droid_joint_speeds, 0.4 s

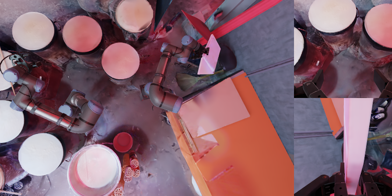R joints -125 -74 -116 -65 40 159, 142 -897 1140, -30 -73 -62, 23 57 -79, 22. L joints -45 -53 -111 -83 70 41, 373 446 1196, 50 2 -86, 0 -100 -3, 87. Camera -156 -142 2408, 5 -12 -99, -28 -96 10

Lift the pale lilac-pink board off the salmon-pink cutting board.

[0.18, -0.35, 0.97, -1.00, 0.67, 0.44, 1.00, 0.00, 0.00, 0.00, 0.00, 0.00, 0.00, 0.01]
